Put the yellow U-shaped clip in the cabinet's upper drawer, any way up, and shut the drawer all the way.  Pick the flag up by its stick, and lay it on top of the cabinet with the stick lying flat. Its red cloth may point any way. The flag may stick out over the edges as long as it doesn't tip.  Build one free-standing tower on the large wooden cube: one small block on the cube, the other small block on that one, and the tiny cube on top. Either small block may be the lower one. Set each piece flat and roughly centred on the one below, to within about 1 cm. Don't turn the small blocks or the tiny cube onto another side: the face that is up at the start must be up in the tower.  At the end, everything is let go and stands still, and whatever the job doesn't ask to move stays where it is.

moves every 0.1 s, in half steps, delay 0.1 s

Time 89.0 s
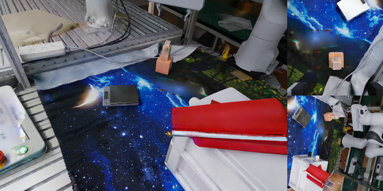C542 R532556421499600500408499539077e631439428

hold
hold
hold
hold
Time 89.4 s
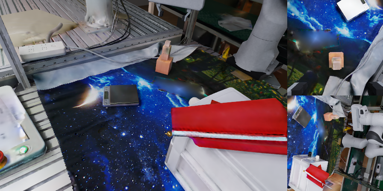C542 R532556421499600500408499539077e631439428

hold
hold
hold
hold
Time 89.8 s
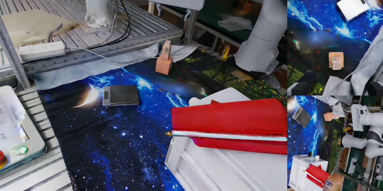C542 R532556421499600500408499539077e631439428

done
